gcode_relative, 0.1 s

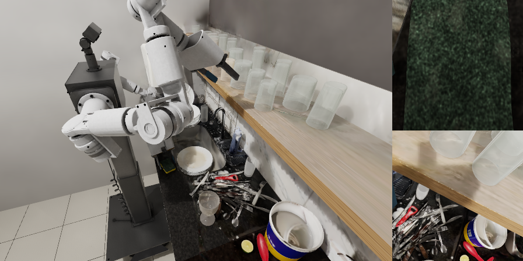R 461 -389 857, 77 2 -64, 33 -87 37, 94. L 262 -92 188, 13 -51 -85, -97 -25 0, 94. Camera 180 -932 1083, 25 76 -60, 95 -31 0

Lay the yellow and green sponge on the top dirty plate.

T2 G91 G1 X0.0 Y0.0 Z0.0 A0.0 B0.0 C0.0 S54.6
